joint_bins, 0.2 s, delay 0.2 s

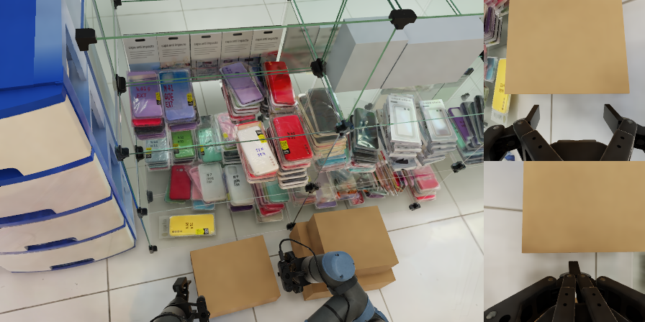R joints -63 -53 -158 -40 100 -68, 275 -294 90, 22 29 -93, 97 6 24, 1. L joints -122 -88 -155 7 89 59, 261 7 79, 47 -31 -83, -88 -5 -48, 88. Camera 16 5 1319, 49 -18 -86, -20 -98 9

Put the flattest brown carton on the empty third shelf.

135 124 125 136 126 135 0 123 120 131 133 131 124 255
